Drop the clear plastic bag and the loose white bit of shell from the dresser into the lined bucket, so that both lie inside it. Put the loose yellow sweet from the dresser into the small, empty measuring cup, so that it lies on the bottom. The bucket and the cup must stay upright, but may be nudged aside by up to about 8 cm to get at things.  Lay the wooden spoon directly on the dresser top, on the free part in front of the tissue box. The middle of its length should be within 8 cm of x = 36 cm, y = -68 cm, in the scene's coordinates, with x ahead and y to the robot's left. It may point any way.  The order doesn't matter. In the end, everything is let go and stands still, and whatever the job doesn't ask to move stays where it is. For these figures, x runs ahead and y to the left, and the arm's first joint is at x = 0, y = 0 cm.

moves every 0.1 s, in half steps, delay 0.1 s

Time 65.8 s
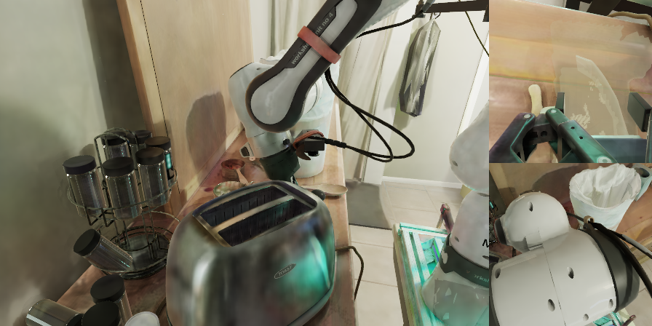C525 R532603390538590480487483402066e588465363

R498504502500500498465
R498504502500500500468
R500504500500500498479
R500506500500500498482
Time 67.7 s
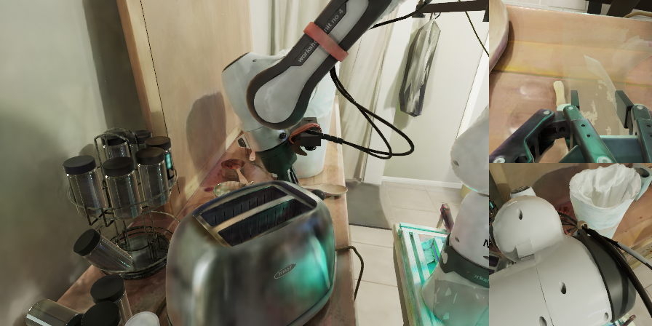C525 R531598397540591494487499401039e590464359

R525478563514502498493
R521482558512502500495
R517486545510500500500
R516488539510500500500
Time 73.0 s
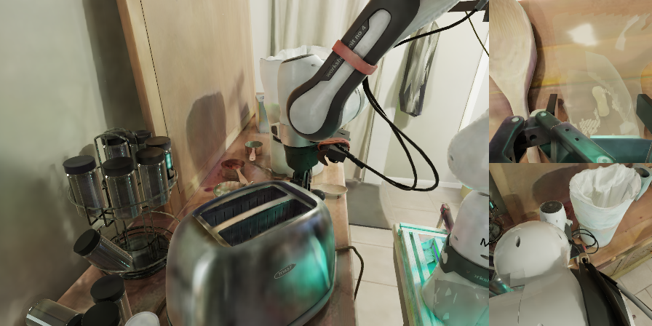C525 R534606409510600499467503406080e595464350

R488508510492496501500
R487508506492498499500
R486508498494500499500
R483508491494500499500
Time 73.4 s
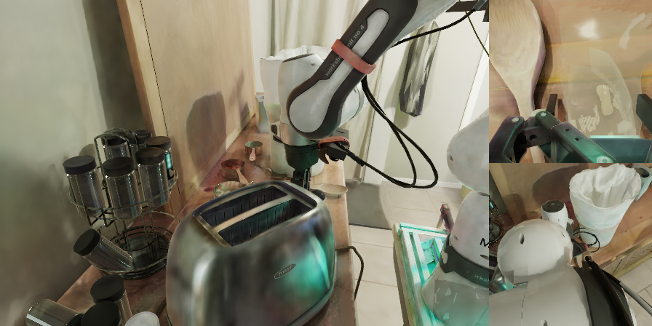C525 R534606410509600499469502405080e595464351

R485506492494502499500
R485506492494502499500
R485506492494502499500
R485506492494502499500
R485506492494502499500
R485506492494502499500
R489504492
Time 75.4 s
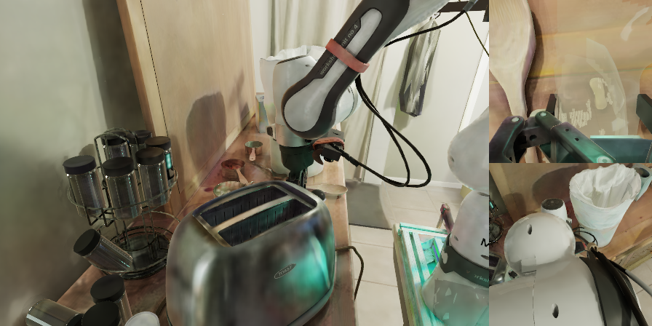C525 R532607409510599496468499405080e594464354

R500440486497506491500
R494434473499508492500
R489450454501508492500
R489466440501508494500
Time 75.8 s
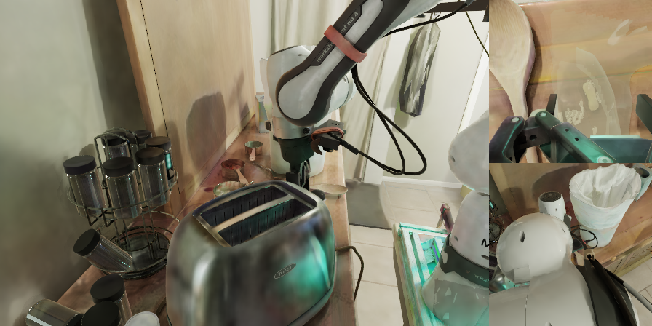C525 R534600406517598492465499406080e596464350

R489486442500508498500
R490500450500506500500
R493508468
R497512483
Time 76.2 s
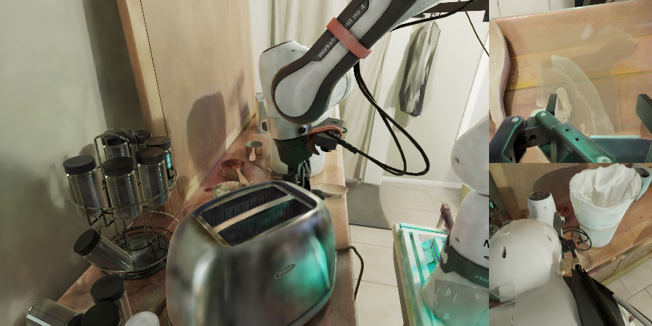C525 R533599399520598492464500407080e597464347

R495512491
R493510495
R494510501
R497510508501502506500
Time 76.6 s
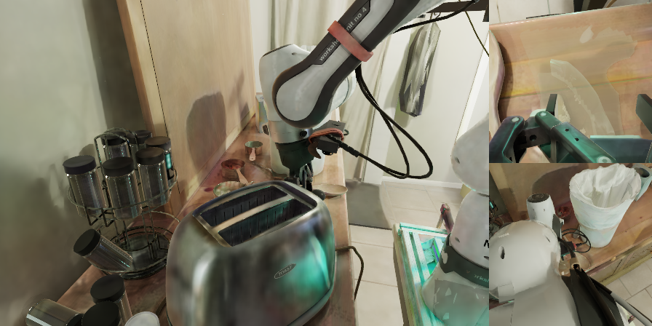C525 R534600398521597491463500407080e597464347

R500510514501502506500
R501510520501502506500
R504508527501502506500
R504510529501500506500
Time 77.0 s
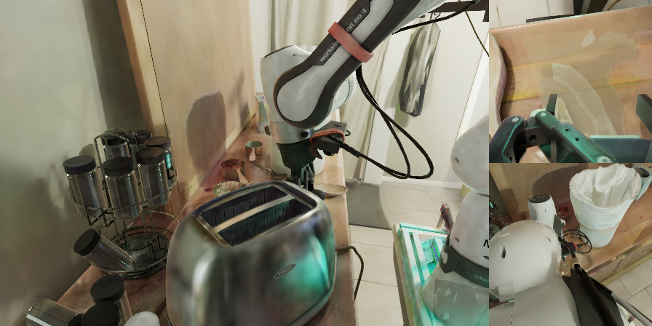C525 R535600399522597491462500408080e597464347

R505510531501498506500
R507510533503496507500
R504510529503496507500
R499508522503494507500
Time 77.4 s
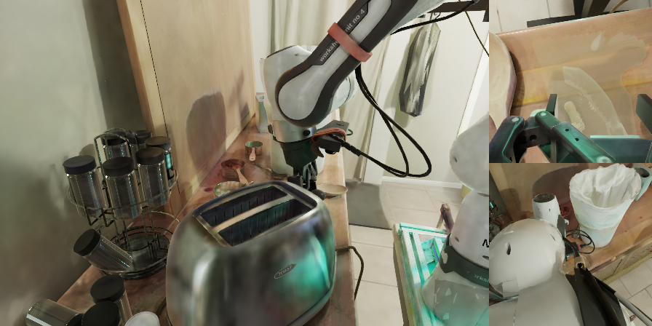C525 R537601401522597490460500408080e597464348

R495494517501494506500
R494478515501494508500
R490480527507492509500
R486480534511490508500
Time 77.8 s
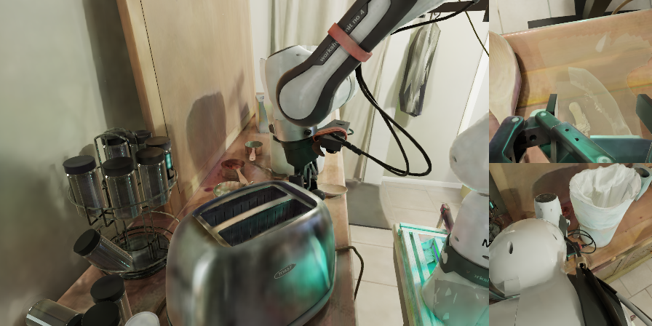C525 R537600402521597491460500408080e597464348

R484484538513490508500
R486490534511490508500
R485494534511490508500
R486494534511492508500
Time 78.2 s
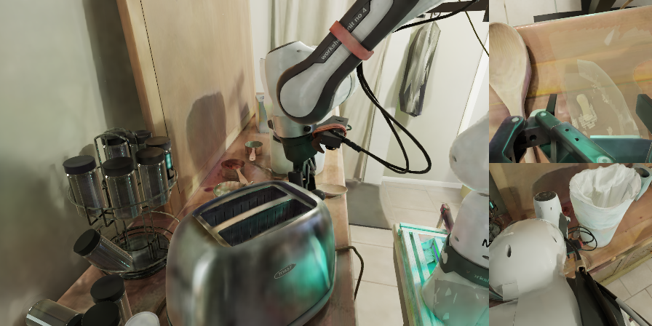C525 R536599405521598494462502407080e597464347

R484496536511490508500
R484496536511492506500
R484498536513490506500
R483498530511492506500
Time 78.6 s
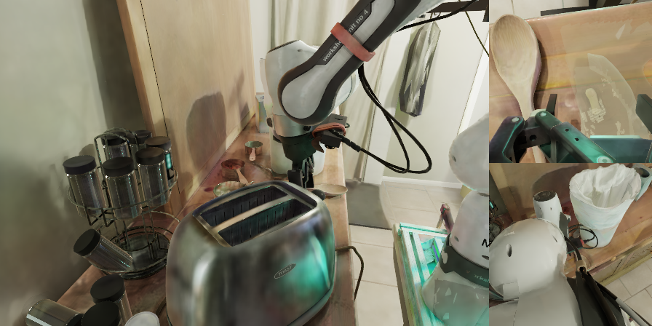C525 R536599408520598498465505407080e597464347

R484500524507494507500
R485500518505496507500
R487500516505496505500
R488500514505496505500
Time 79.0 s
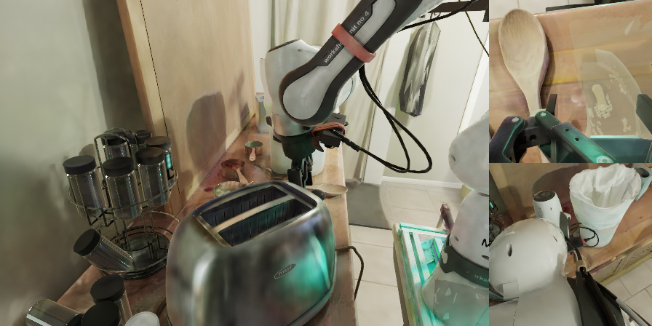C525 R535598409520598500466507406080e597464347

R486502514505496505500
R490502511503496505500
R495502507
R497502504
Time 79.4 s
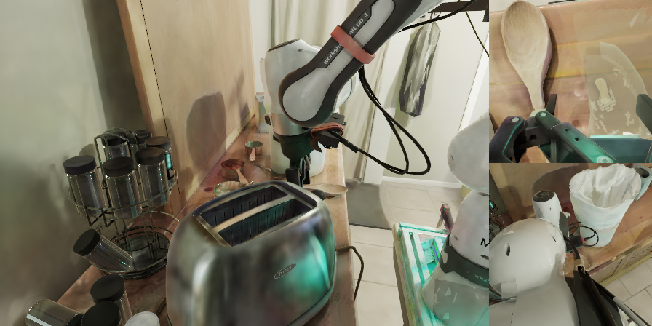C525 R534598411518598502466508406080e596464347

hold
hold
hold
hold
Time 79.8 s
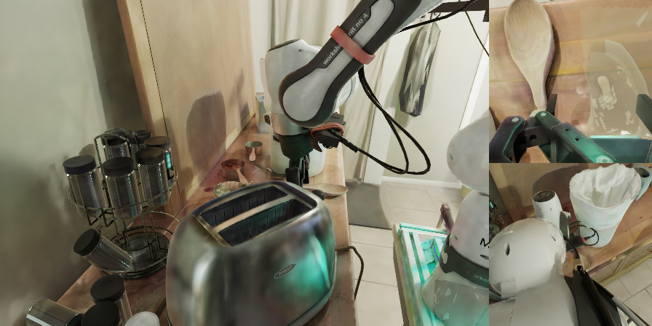C525 R534598412517598503468509406080e596464347

hold
R493502481498498510500
R488500464497496520500
R482500447496494528500
R485494439499494532500
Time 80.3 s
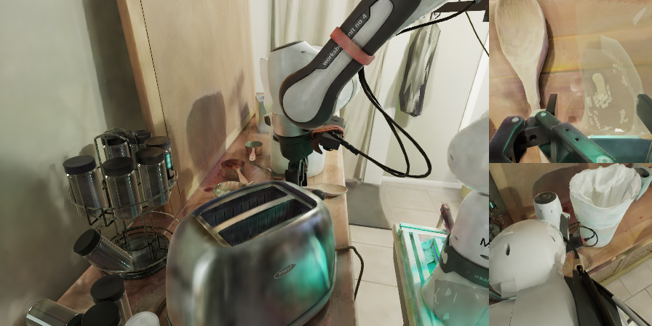C525 R532600409513599501469505405080e597464346

R495488455502496525500
R502484472504498515500
R506484487503500509500
R505500495501502506500
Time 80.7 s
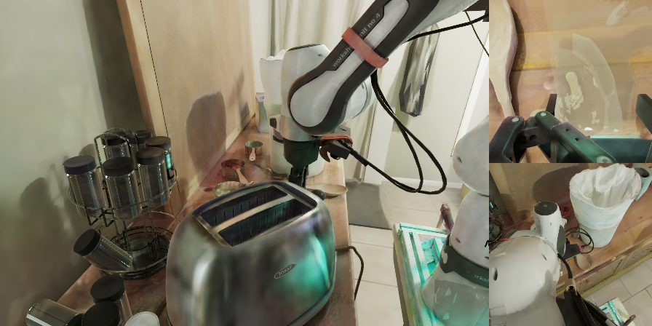C525 R530600403503600501471502404080e601464341

R503514494
R501522494
R499526492
R497520491
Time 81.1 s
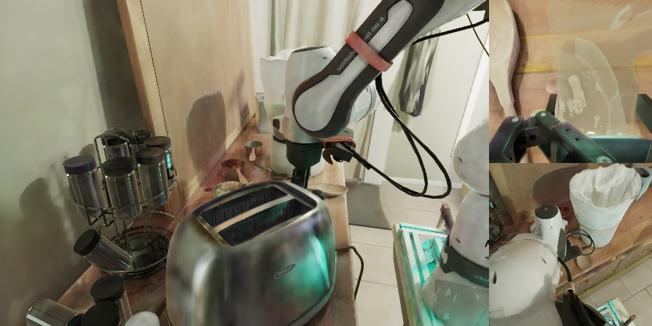C525 R531602404501600502471503404080e601464341

R495520491
R495518491
R495520493
R497518493
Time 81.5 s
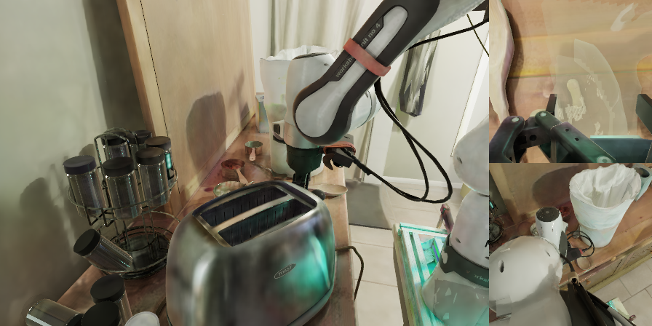C525 R531604404501600502471502404080e599464344

R497516493
R499512496
R499508496500502500495
R498504498500502500495
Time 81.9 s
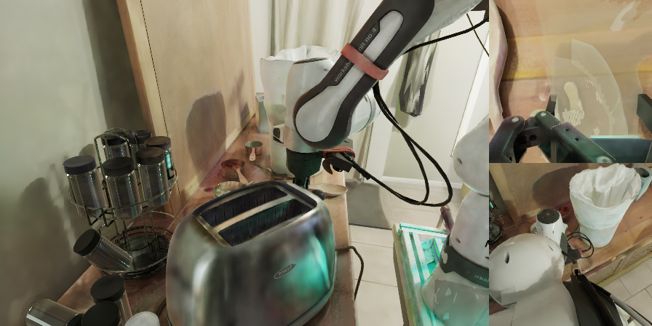C525 R530607403500600501471501404079e598464346

R500502498500502500494
R503504496
R503504496500502500486
R505506497500502498487
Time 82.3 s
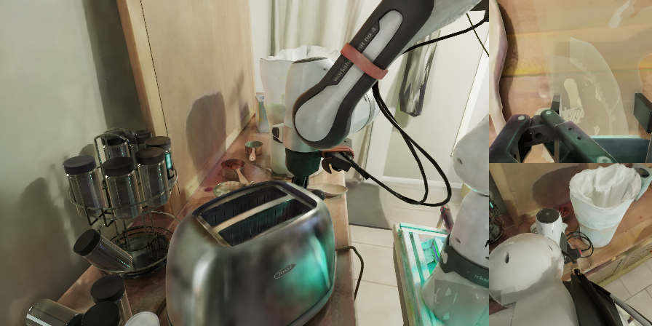C525 R530606403500600501471501404072e598464346

R507504493500502498490
R507504493498502498492
R509506493498502498493
R509506493498502498493
R509506493
R509506493
R509506493
R509506493
R509506493
R509506493
R509506493
R509506493
R509506493
R509506493
R509506493
R509506493
R509506493
R509506493
R509506493
R509506493
R509506493
R507494495
R505484495
R505484495
R505484495
R505484495
R505484495
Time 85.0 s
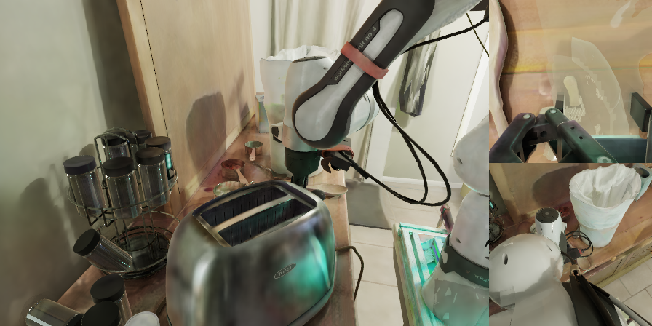C525 R529606403500600502471502404066e599464345

R503484496
R500486498
R498492498
R496496497
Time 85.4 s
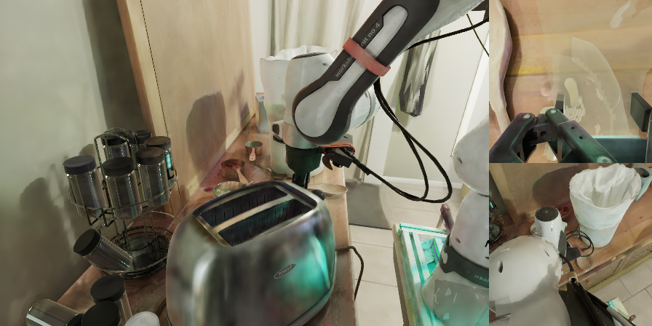C525 R530604403501600502471502404066e600464343

R497500495
R497502495
R496504497
R498504498
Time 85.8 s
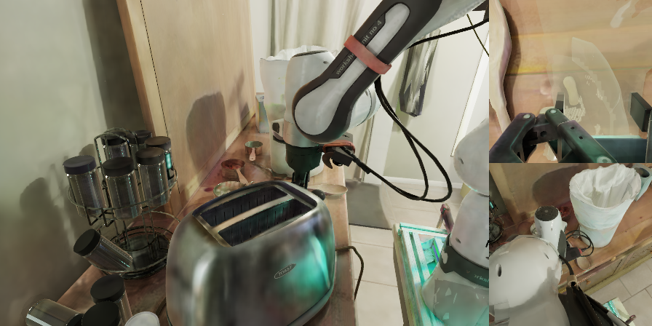C525 R530603403501600501471501404066e600464343

hold
hold
hold
hold
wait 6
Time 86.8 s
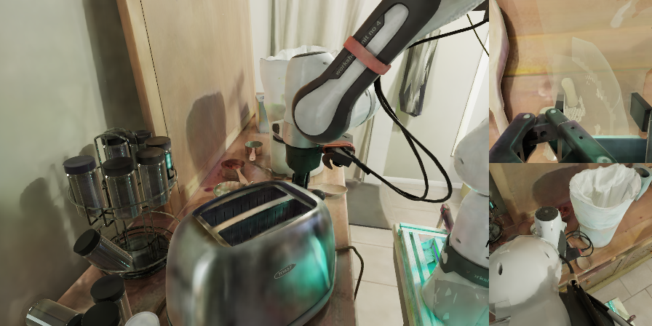C525 R530604402501600501471501404066e600464343

hold
R497498504
R512496498500500498490
R527492494499500496490
R543484486497500491490
R558472479498500488490
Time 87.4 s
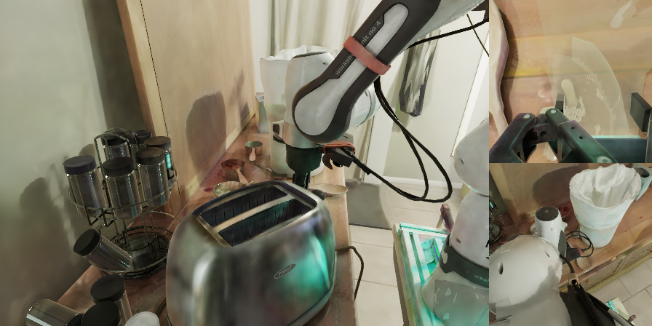C525 R531604402502600500470500405066e601464342

R551442482500498488490
R539414486502498488490
R521376495505512493490
R507348505507528497490
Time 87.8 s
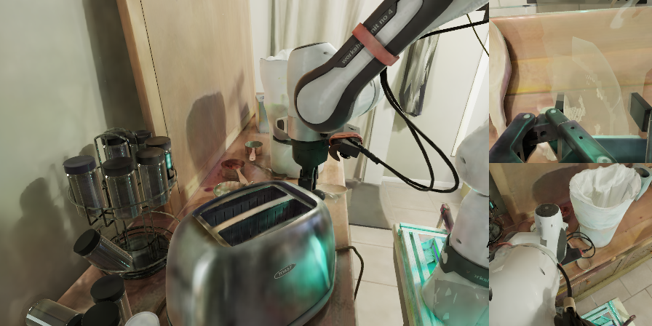C525 R536596399508600497469499405066e606466335

R500330510510540500490
R498324510510548500490
R498326512510550500490
R500330514510552500490
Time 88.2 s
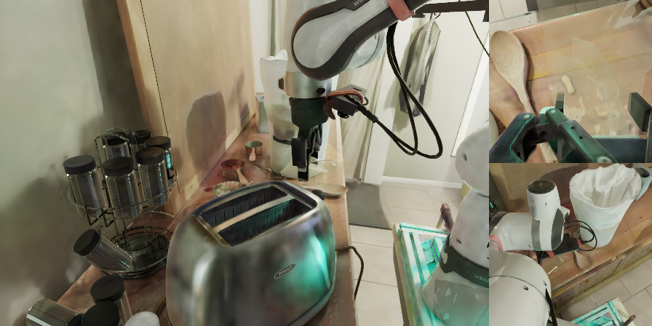C525 R533572400506600498449502414066e613470323

R501332520508552499490
R502334525507554497490
R505338535507554497490
R505344543507556495490
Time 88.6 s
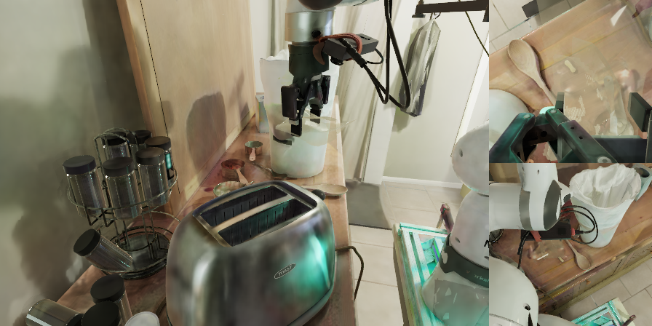C525 R531551401503600500431502427066e614473318

R509354558507556493490
R512362567507556493490
R512378577507556493490
R513388585505556495490
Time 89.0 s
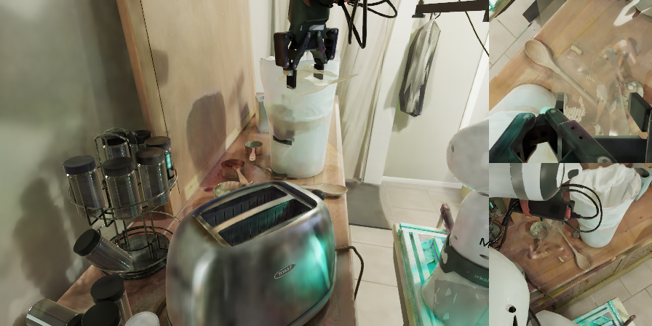C525 R530529408502600503414503449066e609473318

R516406594507556495490
R517416600511556496490
R517432600511552496490
R517442598513550496490
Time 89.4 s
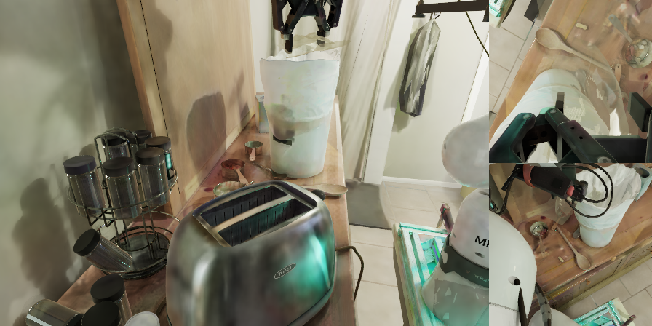C525 R531515420500600507403502475066e603470323

R516458579509538495490
R515466581511536496490
R517470588511538496490
R517474586513534496490
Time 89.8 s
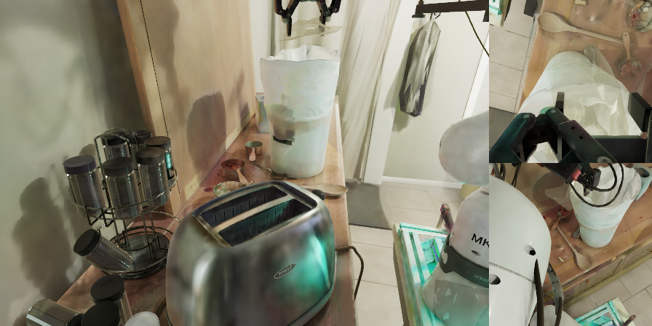C525 R533509432500599511400501496066e599468329

R515480596513536496490
R516486602515536496490
R517490600513534496490
R518504602517532497490
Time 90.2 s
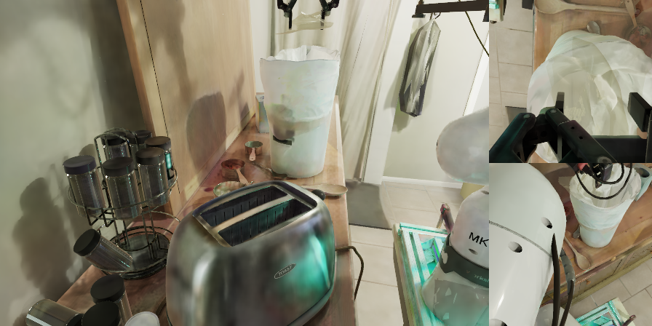C525 R535507444502599516401500514066e597466334

R520516602521528497490
R521524598523526498490
R519522574517518497490
R519528560517516495490
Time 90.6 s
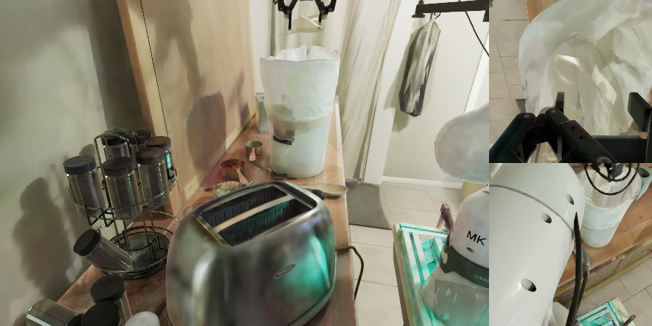C525 R537508458502597523404496527066e595465340

R518530549517512495490
R519530546517510493490
R520530540515508492490
R521526534513508492490
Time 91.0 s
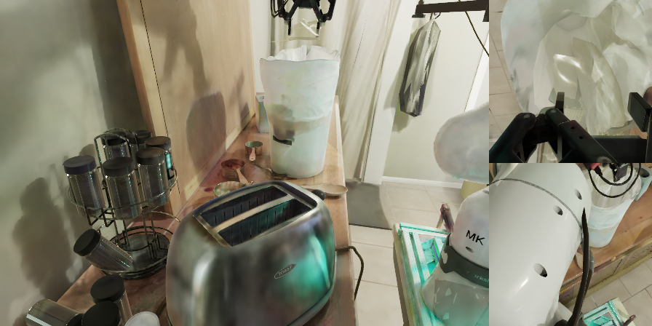C525 R538512465503596529406493532066e594465341

R520522529513508492490
R518520525511506492490
R517518523511506492490
R519518523511504494490
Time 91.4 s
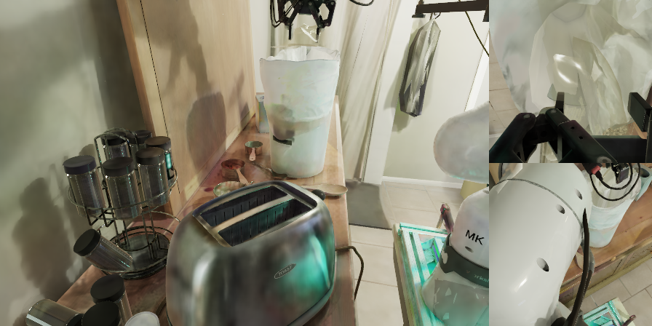C525 R538515468504594533407492535066e594465341

R519516523511504494490
R519514519509504493490
R518510513507504491490
R517506511507502491490
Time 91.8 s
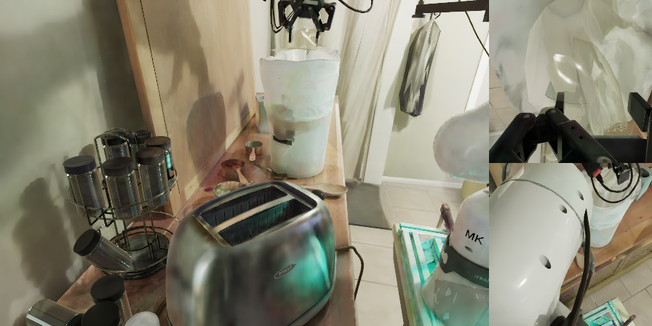C525 R539517470504594535407490536066e593465341

R515504508506502491490
R513504508506502491490
R515504506505502493490
R511502506505502493490
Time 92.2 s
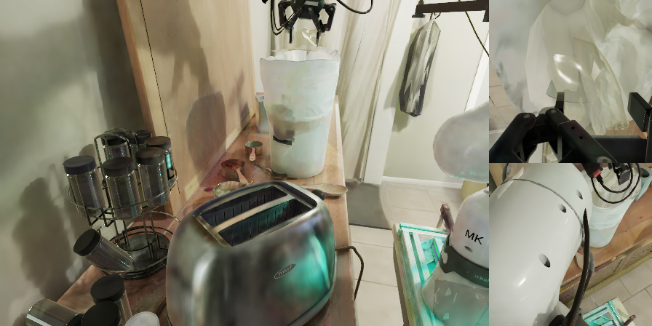C525 R539517471505593536407491537066e593465341

R510500502
R506498499
R505498497
R503498496
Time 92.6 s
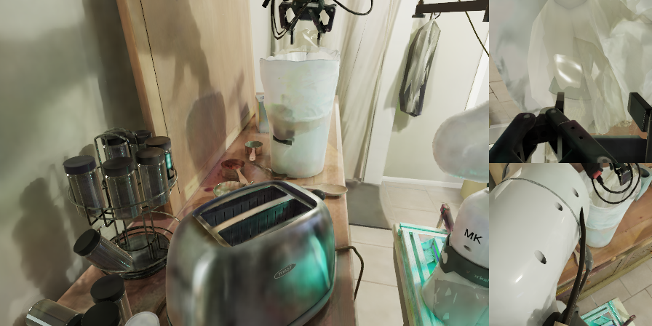C525 R540517472508592537407493537066e592465341

hold
hold
hold
hold
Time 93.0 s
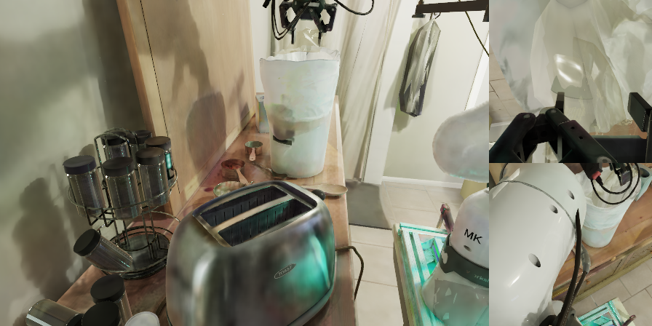C525 R541517471508592538407493537066e592466340

hold
R498500502500498502522
R498500502500498502522
R498500502498498502520
R500500500498500502511
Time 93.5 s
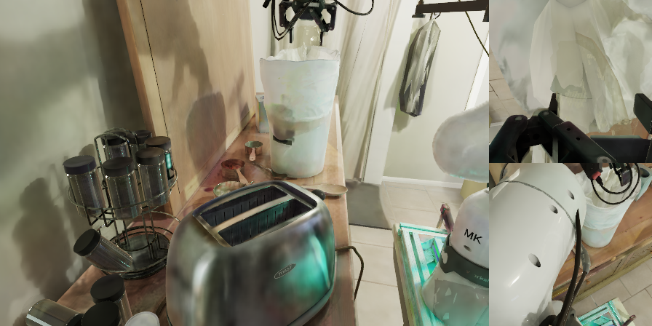C525 R541517471508592538407493537081e592466340

hold
hold
hold
hold
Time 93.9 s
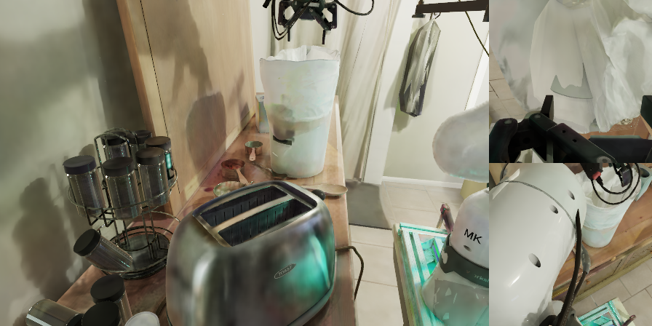C525 R541517472508592538407493537087e592466340

hold
R496502497
R496502497
R494502497
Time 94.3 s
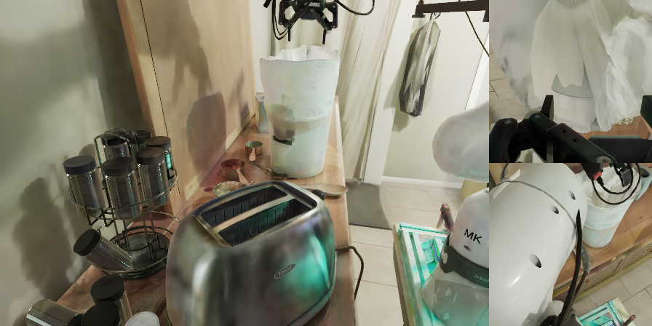C525 R541517472508592538408493537087e592466340

R496500497
hold
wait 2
R501478478500500500500
R507460459500504502500
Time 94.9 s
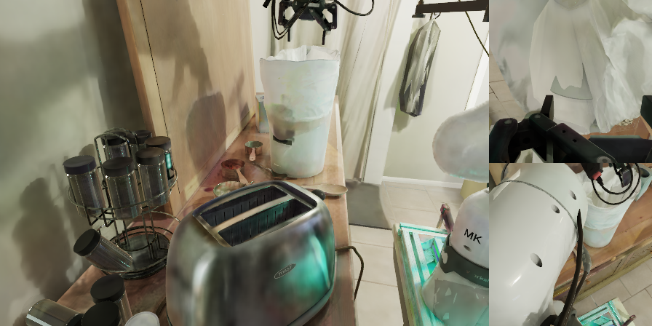C525 R541517471507593537408492538087e592466339

R507452432501510504500
R510452410505514507500
R510460396507520507500
R512474413507518507500
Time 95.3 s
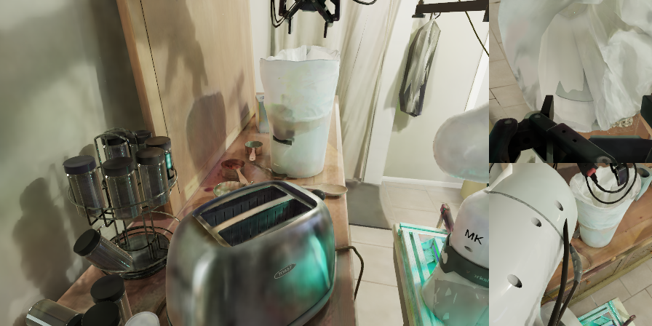C525 R540512464505593536409490540087e593467335

R514492411509524507494
R514504409507528509494
R514512401506532511500
R515512417507526509500
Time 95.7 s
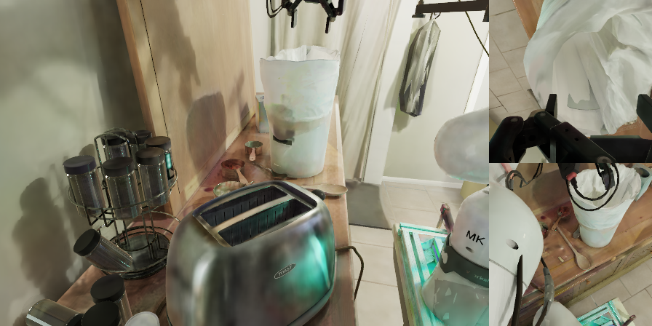C525 R539508451504593537413485547081e593471324

R515516415509528509492
R514524411508532511492
R513530405508536513495
R514526423506530511500
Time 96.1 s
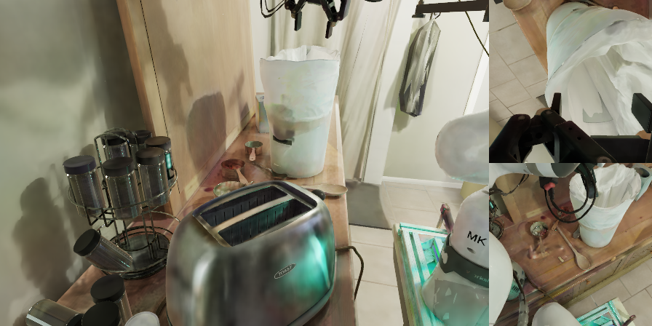C525 R538510439503593537420480556073e595476313

R514534425506534511493
R512546427506538513492
R509552431506540513494
R508566434506544513492
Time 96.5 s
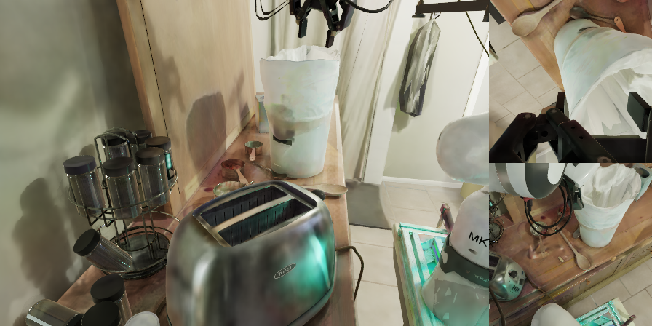C525 R537513428502593537429475566065e597483304

R508578438506546515492
R512574451506542513500
R512582463504544513493
R512590476504546513493
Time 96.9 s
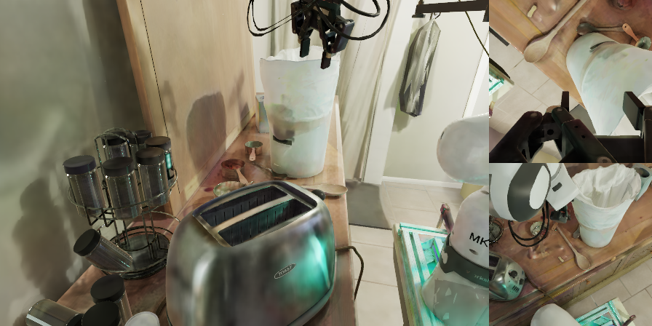C525 R536523418501594535444471577056e597490296

R510586485504544511495
R509592495506544511493
R507596505506544511492
R506596511506544511495
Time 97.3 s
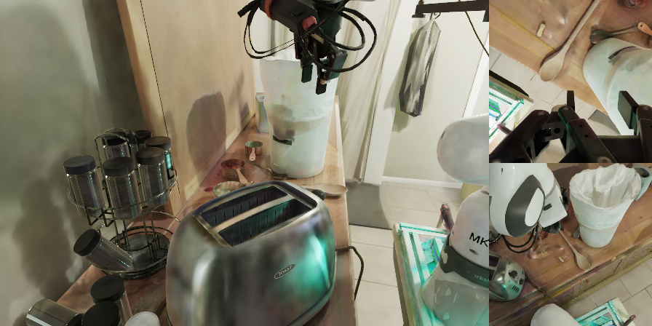C525 R535535413502595532460471587045e597494292

R507598517506546511492
R506598523506546511492
R508600528506546511495
R509602532507546509495
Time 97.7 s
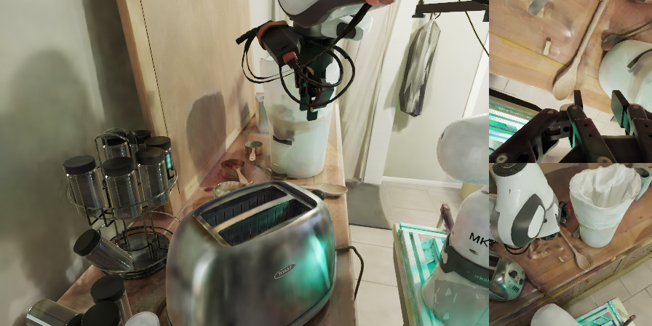C525 R532549412502596529477472593035e595497291

R509602536507544507495
R508602538507544507495e458502508
R509580536507536505500e466498509
R506580537505534505500
